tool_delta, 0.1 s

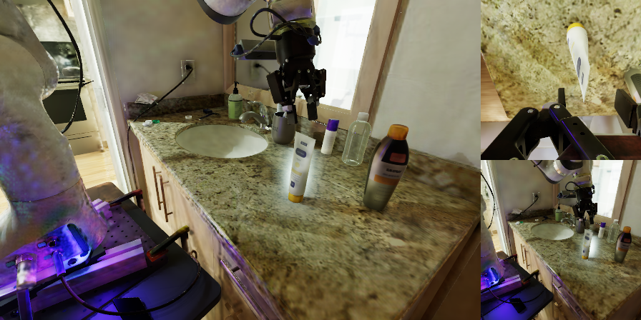R 131 130 461, 17 94 -29, 86 1 51, 55. Camera 327, 1 45 90, 100 -2 0

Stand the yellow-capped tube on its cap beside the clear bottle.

R510501539499500500501
